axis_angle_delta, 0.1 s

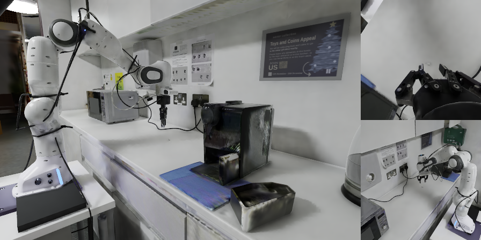R 527 -130 92, -4 -2 -100, 65 76 -4, 54. Camera -94 -1029 327, 63 76 -19, 77 -64 0

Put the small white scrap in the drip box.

position: 2.0 -2.0 -1.4; rotation: 0.36 -0.68 -0.64 3.4; gripper: 5.2
